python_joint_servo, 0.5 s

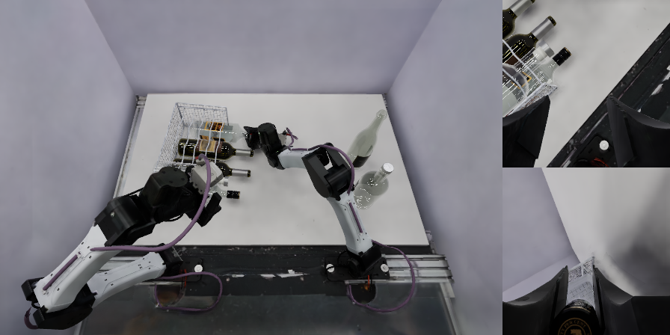R joints 34 139 88 25 13 108, 540 54 37, 85 31 -43, -47 6 -88, 26. L joints -51 42 65 -58 -1 0, 137 151 275, 54 -61 -58, -75 -66 -1, 66. Camera -158 46 961, 49 -1 -87, -1 -100 0
right.servo_j([0.592, 2.432, 1.542, 0.440, 0.219, 1.889])
right.gripper.move(0.026)
left.servo_j([-0.886, 0.735, 1.138, -1.018, -0.023, -0.007])
left.gripper.move(0.066)

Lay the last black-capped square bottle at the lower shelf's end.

right.servo_j([0.657, 2.538, 1.795, 0.260, 0.310, 1.872])
right.gripper.move(0.000)
